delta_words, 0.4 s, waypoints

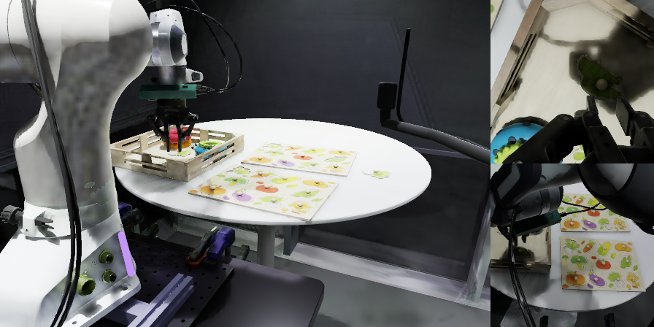R -196 315 1034, 0 100 -3, -100 0 -2, 27. Camera 371, 0 33 94, 100 0 0

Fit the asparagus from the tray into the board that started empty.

R down 35 near 12 tipaway 1 tipleft 1 close 1
